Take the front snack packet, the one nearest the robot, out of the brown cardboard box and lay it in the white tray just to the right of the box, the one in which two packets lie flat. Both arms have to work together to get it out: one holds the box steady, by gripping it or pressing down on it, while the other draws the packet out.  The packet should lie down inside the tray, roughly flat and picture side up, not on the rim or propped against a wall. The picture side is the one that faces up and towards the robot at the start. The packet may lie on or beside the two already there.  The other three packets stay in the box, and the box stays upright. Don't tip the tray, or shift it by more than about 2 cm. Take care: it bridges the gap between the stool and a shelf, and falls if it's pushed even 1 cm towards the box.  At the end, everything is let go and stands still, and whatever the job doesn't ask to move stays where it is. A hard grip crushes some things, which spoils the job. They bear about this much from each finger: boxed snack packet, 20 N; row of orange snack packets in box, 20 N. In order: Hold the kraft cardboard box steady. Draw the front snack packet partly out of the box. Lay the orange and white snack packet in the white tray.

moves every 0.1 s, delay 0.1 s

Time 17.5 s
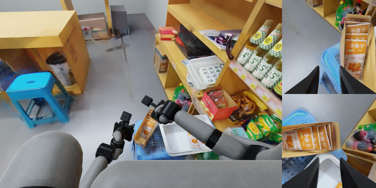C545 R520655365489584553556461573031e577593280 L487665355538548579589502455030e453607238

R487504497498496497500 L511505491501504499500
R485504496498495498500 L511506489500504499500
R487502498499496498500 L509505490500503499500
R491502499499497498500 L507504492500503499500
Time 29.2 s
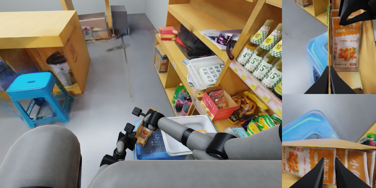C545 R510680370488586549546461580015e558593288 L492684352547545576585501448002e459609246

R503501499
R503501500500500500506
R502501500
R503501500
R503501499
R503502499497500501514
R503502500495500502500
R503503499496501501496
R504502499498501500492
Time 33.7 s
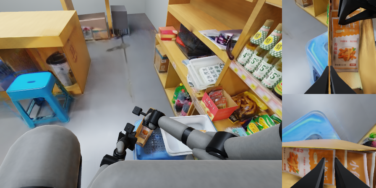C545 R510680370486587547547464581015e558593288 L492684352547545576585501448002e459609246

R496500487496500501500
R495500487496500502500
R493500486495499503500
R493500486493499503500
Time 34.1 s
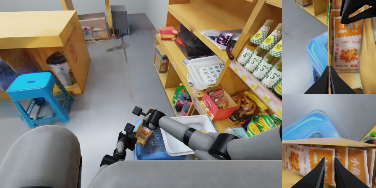C545 R510679367486588545547466581013e560593287 L492684352547545576585501447002e459609246

R493500486493500503500
R491494492495500504500
R488492493494499506500
R490494491493499505500
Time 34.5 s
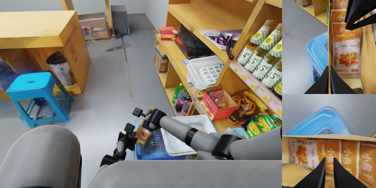C545 R509679362482592536549477584011e562593287 L492684352547545576585501447002e459609246

R492493493494499504500
R490493493493499505500
R490493492493499506500
R490494493493500505500
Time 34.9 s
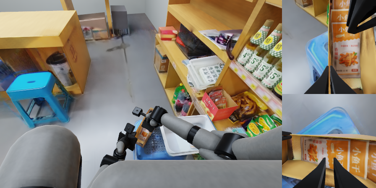C545 R507678359477594527549488586011e563592287 L492684352547545576585501447002e459609246

R490495492493500505500
R490495492494500505500
R490495493494500505500
R492496495495499504500
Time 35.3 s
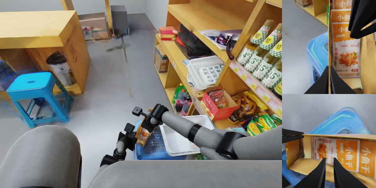C545 R505678356472594518550498587011e564592288 L492684352547545576585501447002e459609246

R493497496496499503500
R492497494495500504500
R491497493495500504500
R493497496497500503500
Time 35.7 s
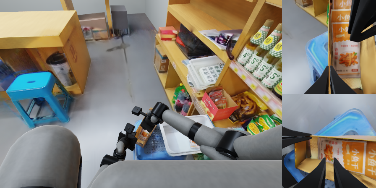C545 R504677355469594513550504587011e564591288 L492684352547545576585501447002e459609246

R494497498
R495497499
R495498499
R495498499
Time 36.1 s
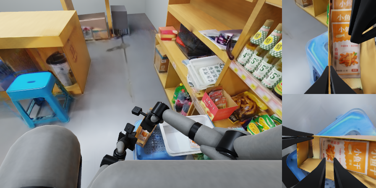C545 R504677354468594512550505587011e564591288 L492684352547545576585501447002e459609246

R495498500
R497498500
R498498500
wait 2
R502500504507500496495
R504501509513500492495
R504501511517499490495
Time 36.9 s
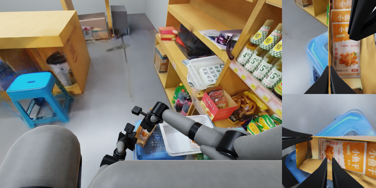C545 R505676357472594520550496586002e564592288 L492684352547545576585501447002e459609246

R504502508516500490500
R502500509516500491500
R501499511517499491500
R501499511517499491500
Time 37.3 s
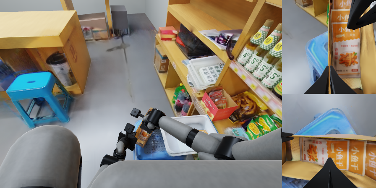C545 R507676361485590541547470583000e562594285 L492684352547545576585501447002e459609246

R502501509516500491500
R504502508516500491500
R502501508516499491500
R501502507513499493500
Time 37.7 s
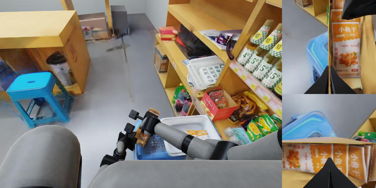C545 R509676366496579561542446573000e558596283 L492684352547545576585501447002e459609246

R501502506509500495500
R501501505507500496500
R501501506505500498500e492505494
R501503505503500499500e492506493
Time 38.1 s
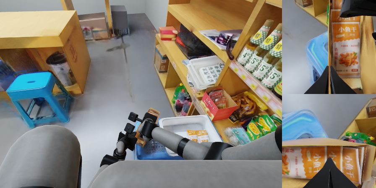C545 R510676369501572569538436567000e555597282 L492684352547545576585501447002e459609246

R501506502502500499500
R498504500
hold
hold
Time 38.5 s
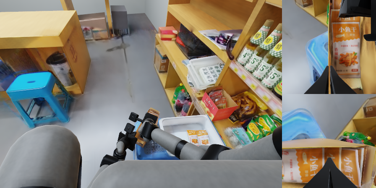C545 R510678369501572569538436566000e553598281 L492684352547545576585501447002e459609246

hold
hold
hold
R501503502
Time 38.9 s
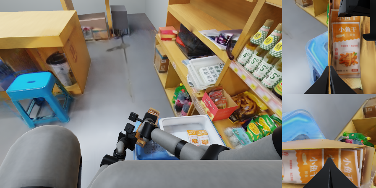C545 R510678370501572570538435566000e552598281 L492684352547545576585501447002e459609246

R502505504
R502506503
R500505503
R498505500499500501500
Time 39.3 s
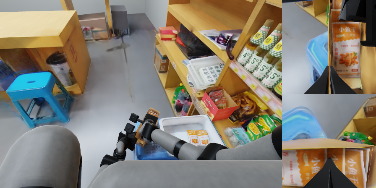C545 R511681370501572570538435566000e551598282 L492684352547545576585501448002e459609246

R497506497498500502500e497505493
R498508494497499502500e497506492
R496510492496499502500
R497510491496500502500
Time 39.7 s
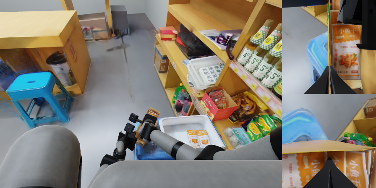C545 R509681370500572569538436567000e549598281 L492684352546545576585501448002e459609246

R497511491496500502500
R497513489495500502500
R498513489495500501500
R499510491496500501500
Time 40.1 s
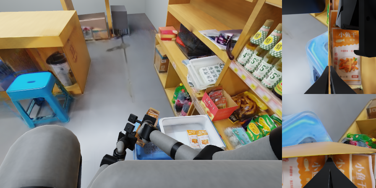C545 R508683369498574568540439568000e548599280 L492684352546545576585501448002e459609246

R500509493496500501500e497504494
R500510492496500501500e497505493
R499511490496500501500
R499512490496500501500
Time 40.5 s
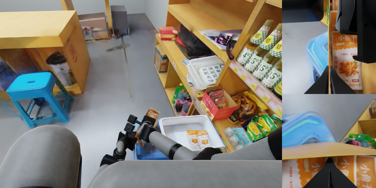C545 R507684368498574567540440569000e547599280 L492684352546545576585501448002e459609246

R500511490496500501500
R501510490496500501500
R502509491496500501500
R502509491496500500500
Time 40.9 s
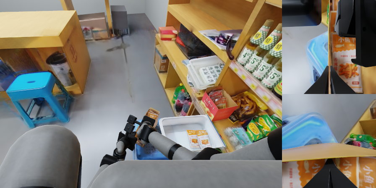C545 R506685368497575566541441569000e546599279 L492684352546545576585501448002e459609246

R502509492497500500500
R502508492497500500500
R502508492
R503507493
R503507494
R503507494
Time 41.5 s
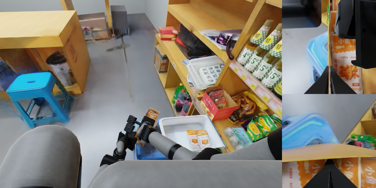C545 R506685367496576565541441570000e546599279 L492684352546545576585501448002e459609246

R502506494
R502506494
R503506494
R503506494
R503506495
R503506495
R502506494
R503506494
R502506495
R501507495
R498508494
R498506494
R498505493
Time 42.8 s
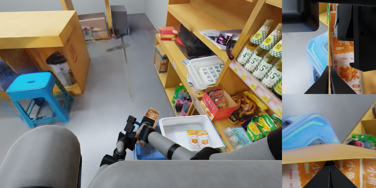C545 R506686367497576565541442570000e546599280 L492684352546545576585501448002e459609246

R497503492
R497501491
R496499491497500502500
R494498491495500503500
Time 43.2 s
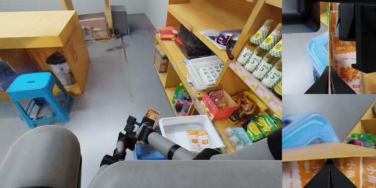C545 R506685366497576565541442570000e547600279 L492684352546545576585501448002e459609246

R494498491493500504500
R494498490492499505500
R495498490490499505500
R495499491490499505500
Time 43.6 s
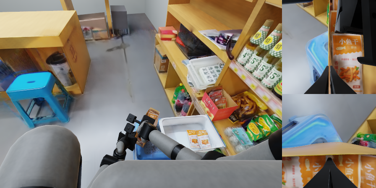C545 R505682365493582558544451575000e550600278 L492684352546545576585501448002e459609246

R494499491490499506500
R494499491490499506500
R494498491490499505500
R494498490490499505500
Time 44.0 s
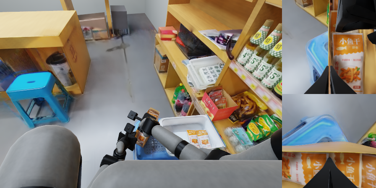C545 R505681364487587547547463580000e553600279 L492684352546545576585501448002e459609246

R493498491490499506500
R493499491490500506500
R493499491490500506500
R493498490490499506500
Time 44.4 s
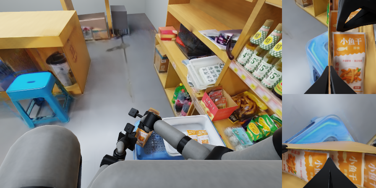C545 R504679362481591537549476584000e555599281 L492684352546545576585501448002e459609246

R494500491493499504500
R495502493497499502500
R495502494
R495502494
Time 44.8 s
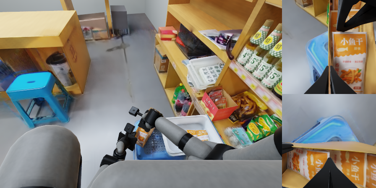C545 R504678362479592533549481585000e556598282 L492684352546545576585501448002e459609246

R495502494
R496503494
R496502494
R495502494
R495502494
R495503494
R495503494
R495502494
R495502494
R494501493495500503500
R494500491491500505500
R493498490489500506500
R493498490489499506500
R494499490489499506500
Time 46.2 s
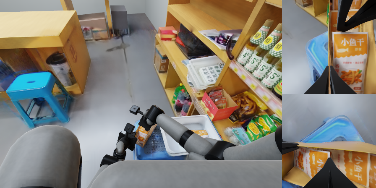C545 R503677360473594523550494586000e557596284 L492684352546545576585501448002e459609246

R494500490490499506500
R494500490490500505500
R494499489489500505500
R494499489489500506500
